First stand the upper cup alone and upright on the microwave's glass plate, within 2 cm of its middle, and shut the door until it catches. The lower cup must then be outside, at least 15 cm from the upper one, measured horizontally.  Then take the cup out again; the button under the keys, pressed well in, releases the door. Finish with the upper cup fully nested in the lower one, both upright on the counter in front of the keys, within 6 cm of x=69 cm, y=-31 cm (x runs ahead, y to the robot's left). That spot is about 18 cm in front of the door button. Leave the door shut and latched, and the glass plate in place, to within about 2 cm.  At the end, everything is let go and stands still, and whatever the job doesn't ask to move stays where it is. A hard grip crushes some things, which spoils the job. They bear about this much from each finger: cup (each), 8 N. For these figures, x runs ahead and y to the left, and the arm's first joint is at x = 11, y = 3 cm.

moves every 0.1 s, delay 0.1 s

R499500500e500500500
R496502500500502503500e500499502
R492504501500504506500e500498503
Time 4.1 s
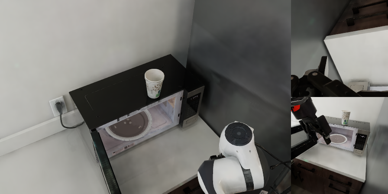C546 R578730382521592533405527485088e566662240

R486506502499507511500e500496506
R481508503499510515500e501494509
R476508505498512519500e501492512
R473508508498515522500e501490516
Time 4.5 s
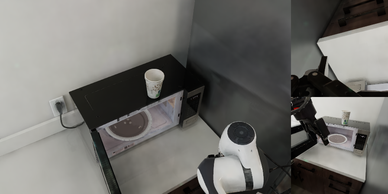C546 R574732381514594531402517491088e566662241

R469506511498517525500e502488519
R467503514497520527500e502487522
R464501517496522530500e502486524
R462499520495524532500e502485527
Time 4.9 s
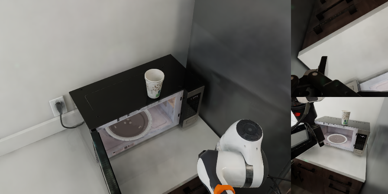C546 R564735382494596527401492508088e566660244

R461496523494526533500e503484529
R461493527493528534500e503484531
R461490530491529536500e503484532
R462487533490530537500e503485534
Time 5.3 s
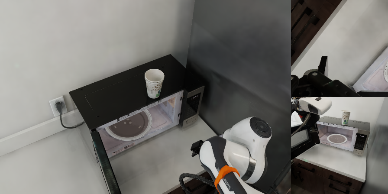C546 R552735386469591526414461534088e566656250

R465484536489530537500e503485535
R468481539488531537500e503486535
R472479542486531538500e503487535
R476477544486531538500e503488536
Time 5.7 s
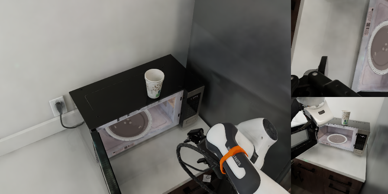C546 R540730395441575531455438564088e566652259

R482477546485531538500e503489536
R487477548485530537500e503490535
R492477548484529536500e503491535
R497477549484528536500e502492534
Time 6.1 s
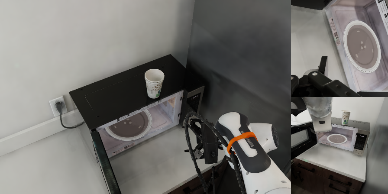C546 R535724405428557540496439579088e566650266

R501478549485527535500e502493533
R505480548486525534500e501494532
R509483546486524532500e501495530
R512485544487522530500e501496529
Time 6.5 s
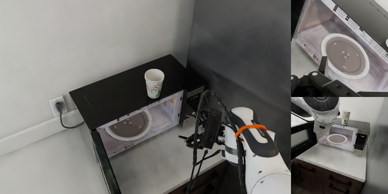C546 R534718417424536554537457582088e566648274

R513486541488520528500e501497526
R514488537489518526500e501498524
R514490534490516523500e501498521
R514491530492514520500e501499519
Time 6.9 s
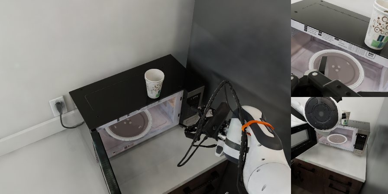C546 R538715427427522565562481576088e566647280

R513493526493512517500e501499516
R511494521495510513500e501499513
R508495516496507509500e501500509
R505495512497505506500e501500507
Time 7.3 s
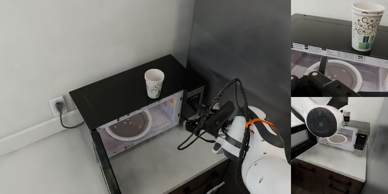C546 R541714433432515571572495570088e566647284

R503495509498503504500
R502495508499502503500
R502496508499502502500
R502496507499502502500
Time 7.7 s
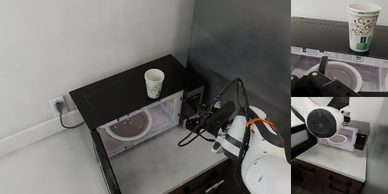C546 R542714434433515572573498568088e566647285

R501497506
R501498504
R501500503
R501500501
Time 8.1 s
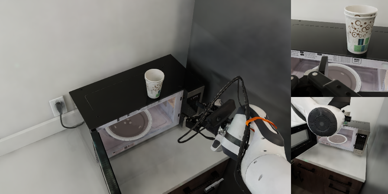C546 R542713435433514573574500567088e566647285

hold
hold
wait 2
R493502512
R486505525501500501500
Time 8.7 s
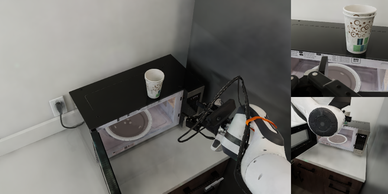C546 R542713436434514573574500567088e566647287

R480508535
R477513543502500500500
R476515547503499500500
R478515545
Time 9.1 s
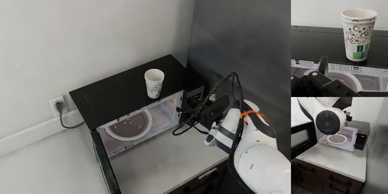C546 R537713444434512574575502567088e565647294

R484511535
R487507530503499499500
R490503525503499500500
R491501522504499500500
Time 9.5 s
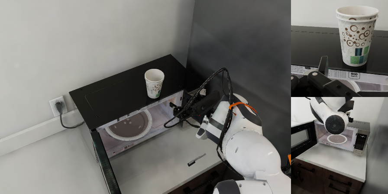C546 R531717454434512574575502567088e562649305

R491501519504499500500
R491502516503499500500
R492502513503499500500
R493501511503499500500
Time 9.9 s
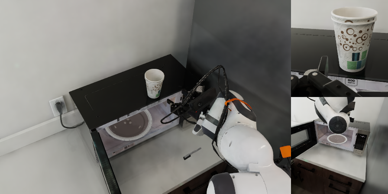C546 R529718459434511574575502566088e561650311

R494500510503499499500
R494500509503499499500
R495500509503499499500
R496500506503499500500
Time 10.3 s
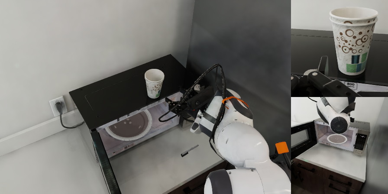C546 R527719462434510574575502567088e560651313

R498500504503499500500
R498499502
R499498501503499499500
R499497500503499499500
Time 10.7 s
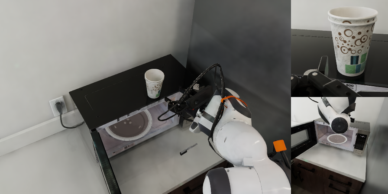C546 R527719463434510574575502566088e559652315

R498498500503499499500
R499498499
hold
hold
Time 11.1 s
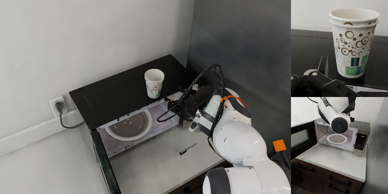C546 R526719463434509574574500567088e559652315

hold
hold
hold
hold
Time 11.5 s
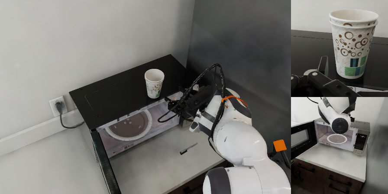C546 R527719463433509574574499567088e559652315

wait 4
R490504510
R480508521
R478509524
R473511532
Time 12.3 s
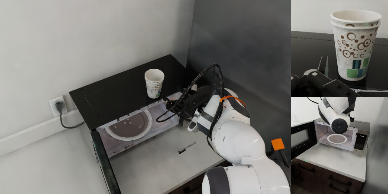C546 R524719465433508574574500567088e559652317

R471512538
R476510535
R477508535
R480506533
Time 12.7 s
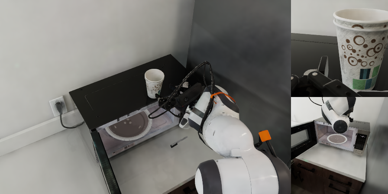C546 R516722472432507573573500568088e556656324

R482504531
R486502524
R488502522
R490502519
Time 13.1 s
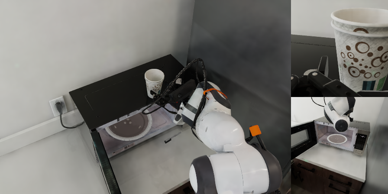C546 R511723478432507573573500568088e554659330

R490501518498502499500
R491501517498502499500
R491501516497502499500
R491501515497502499500
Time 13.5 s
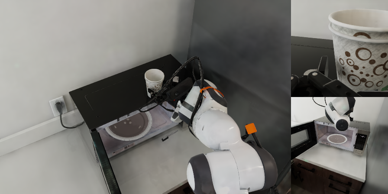C546 R509723482432507573573499568088e553661332

R491501514497502499500
R492501513497502500500
R494501511497502500500
R496501509497502500500
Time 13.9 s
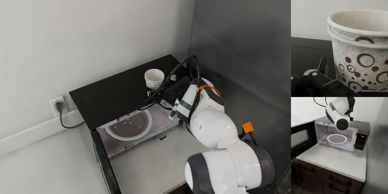C546 R507723484432507573573499568088e552662334

R497500507497502499500
R498500506498502499500
R498499506
R498499505
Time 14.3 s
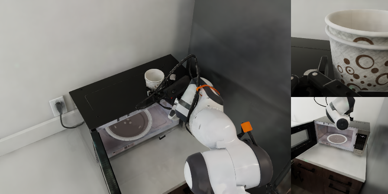C546 R506724485433507573574500568088e552662335

R498500503
R500501502
R501501501
R502501501
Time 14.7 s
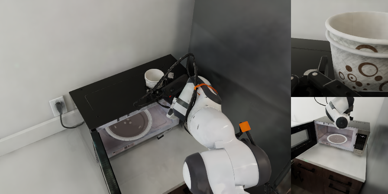C546 R505723486433509574574500567088e551663335

hold
hold
hold
hold
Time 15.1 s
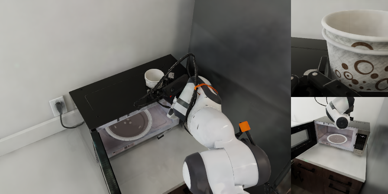C546 R506724486434509574574500567088e551663335

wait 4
R501499499500499500492
R500499499500499500492
R500499499500499500494
hold
hold
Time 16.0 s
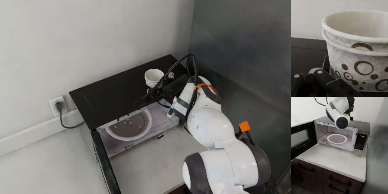C546 R506723486434509574574500567081e551663335

hold
hold
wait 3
R500484499
R501467499
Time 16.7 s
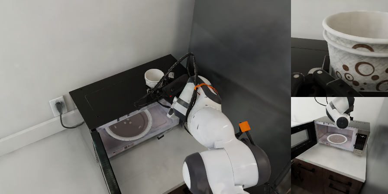C546 R506723486433509574574500567081e551663335

R513465490500502500500
R525471479500505500500
R533482472499506499500
R538493464498506499500
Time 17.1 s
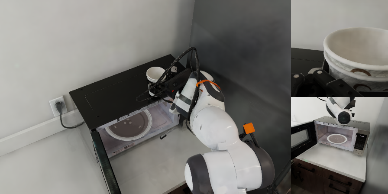C546 R509714486433507574574500567081e552660332

R541499459498507499500
R541501457499507499500
R531501463500505499500
R531501462501505499500
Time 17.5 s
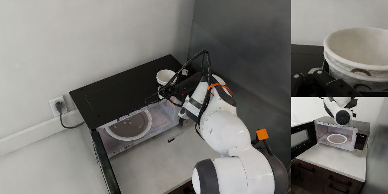C546 R520714478437509577578501563081e555656324

R532501462501506499500
R536501460501506499500
R529499466502505500500
R530504468502506500500
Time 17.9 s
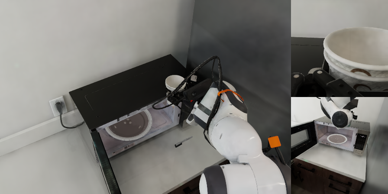C546 R531715470442511580581502559081e559652316

R531511470503506500500
R535517470503507500500
R529513475503506500500
R528518480503506500500
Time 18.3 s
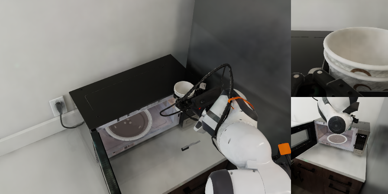C546 R541720464445511583584502555081e561651312

R526522484503506500500
R528528486503507500500
R523524490503506500500
R524528493503506499500
